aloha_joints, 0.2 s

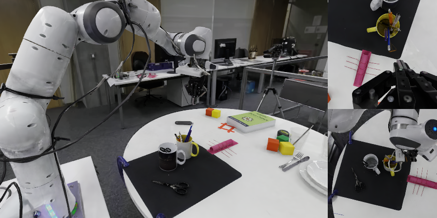R joints 6 31 4 -82 0 107 -8, 665 119 266, -12 0 -99, -31 95 4, 0. Camera 125 -579 576, 44 82 -37, 88 -48 -3
[0.109, 0.538, 0.075, -1.432, -0.008, 1.859, -0.147, 0.00]

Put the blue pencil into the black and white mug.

[0.112, 0.541, 0.072, -1.434, -0.014, 1.861, -0.143, 0.42]
